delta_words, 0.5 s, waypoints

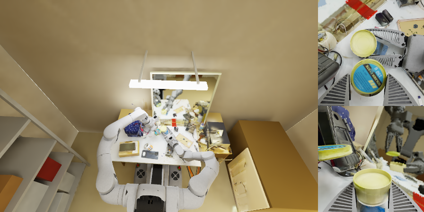R 45 1270 761, -42 26 87, 82 -29 49, 68. L -30 1202 700, 33 94 11, 63 -14 -76, 73. Camera 1313, -1 76 65, 100 1 0

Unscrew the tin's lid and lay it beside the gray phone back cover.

R left 5 down 5 away 12 tipnear 3 tipleft 6 close 41 L down 13 near 26 tipaway 1 cw 14 tipleft 5 close 41
